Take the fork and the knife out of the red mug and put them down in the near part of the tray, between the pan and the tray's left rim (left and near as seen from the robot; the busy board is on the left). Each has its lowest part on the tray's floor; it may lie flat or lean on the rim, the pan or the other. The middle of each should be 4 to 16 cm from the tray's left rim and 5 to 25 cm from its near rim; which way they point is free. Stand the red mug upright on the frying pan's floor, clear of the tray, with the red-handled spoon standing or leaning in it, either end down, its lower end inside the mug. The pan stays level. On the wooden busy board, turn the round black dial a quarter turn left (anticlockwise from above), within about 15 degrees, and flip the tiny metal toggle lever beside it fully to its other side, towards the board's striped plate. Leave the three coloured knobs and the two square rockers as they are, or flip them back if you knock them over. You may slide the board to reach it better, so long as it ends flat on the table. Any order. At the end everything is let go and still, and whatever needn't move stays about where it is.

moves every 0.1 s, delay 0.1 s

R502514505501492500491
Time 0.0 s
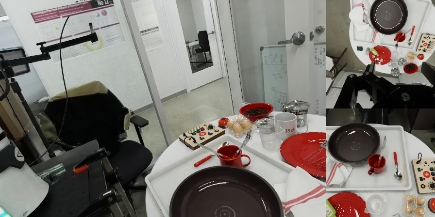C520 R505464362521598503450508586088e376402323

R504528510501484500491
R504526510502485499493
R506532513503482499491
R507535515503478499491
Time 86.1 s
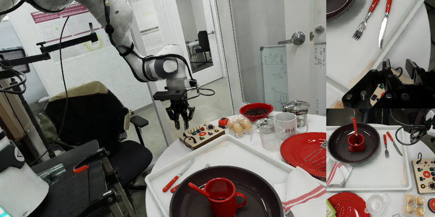C520 R492600440487598483415498553036e441452391

R506515541505494495500
R505515543505493495500
R506515545506493496500
R506515551507492495500
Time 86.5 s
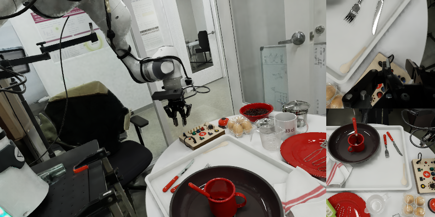C520 R491601452492599488411499546036e440455394

R506514541506493496500
R506516543506492496500
R506517545507492496500
R506517547507491496500
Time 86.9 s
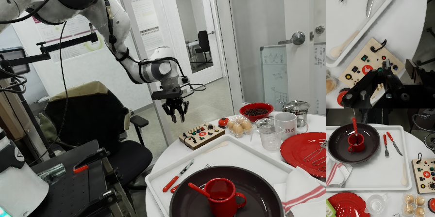C520 R490602464496600493408499540036e438459397

R506516540506493497500
R507523529504495498500
R509528519503497498500
R510531513502498498500
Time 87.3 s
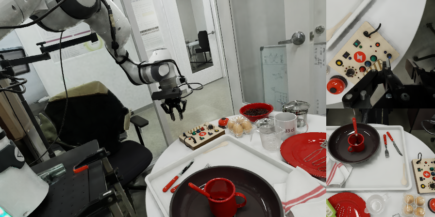C520 R489603473498600497406499534036e438464398

R509531511502498498500
R509528510
R508524510
R508521510
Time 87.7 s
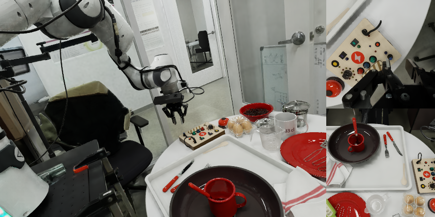C520 R489610474499600498406500533036e438470399

R508520510
R507519510
R507519509
R506516508
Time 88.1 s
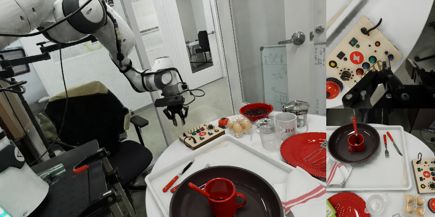C520 R490613475499600498406500533036e438473400

R506513507
R506511507
R506510506
R506510506
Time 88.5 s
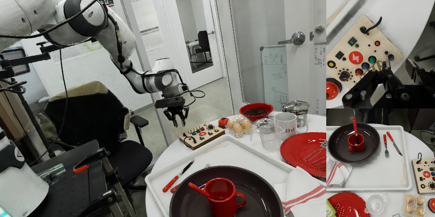C520 R490614475499600498406500533036e438475400

R505510505
R505509505
R504506504
R504503503
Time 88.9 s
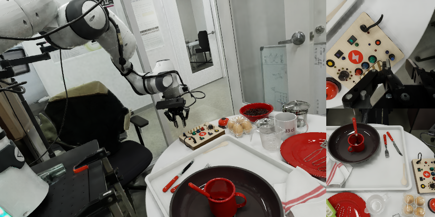C520 R490616476500600498405501532036e438477400

R503500502
R502498501
R500498500
R498498499
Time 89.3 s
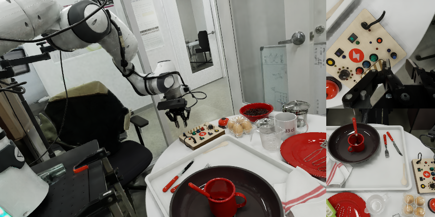C520 R492617477500600499405500532036e439479400

R498499499
R498499498
R498499498
R499499498
R499499498
R499499498
R498499498
R498499498
R498499498
R499499498
R499499498
R499499499
R499498499
R499498499
R500498499
R500498499
